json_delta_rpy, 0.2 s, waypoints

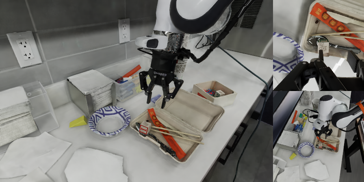R 555 118 126, -1 22 -97, -100 -7 -1, 48. Camera 393 495 431, 45 -71 -54, -84 -54 1

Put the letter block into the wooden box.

{"arm": {"position": {"x": 13.0, "y": 12.7, "z": -20.7}, "rotation": {"roll": 0.9, "pitch": -0.1, "yaw": 0.8}}}
